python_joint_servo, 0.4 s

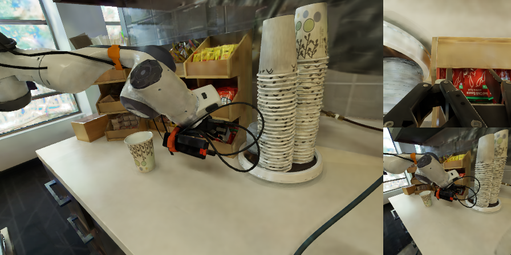R joints -124 -71 96 -125 124 117 -86, 655 -188 61, 69 3 -72, -4 100 0, 47. Camera 202 -516 338, 66 64 -38, 66 -74 -12
arm.servo_j([-2.169, -1.239, 1.675, -2.177, 2.169, 2.035, -1.504])
arm.gripper.move(0.047)

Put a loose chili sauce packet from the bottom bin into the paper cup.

arm.servo_j([-2.168, -1.238, 1.672, -2.170, 2.170, 2.036, -1.503])
arm.gripper.move(0.046)
